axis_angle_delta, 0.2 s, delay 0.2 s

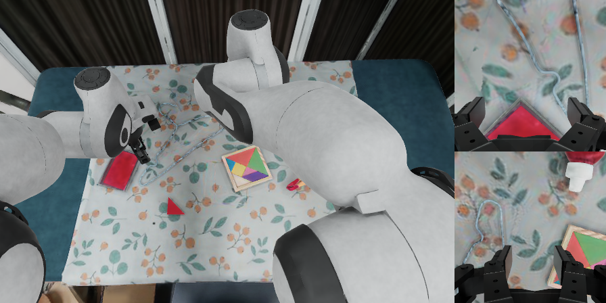R 674 -60 122, 0 0 -100, -81 -59 0, 42. L 596 243 63, 0 -1 -100, -89 -46 0, 81. Camera 223 -24 860, 41 2 -91, -1 -100 -2

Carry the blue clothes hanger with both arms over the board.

right position: 0.8 3.2 -2.6; gripper: 3.2
left position: 0.9 -2.3 0.5; rotation: 0.03 0.02 1.00 12.7; gripper: 4.9
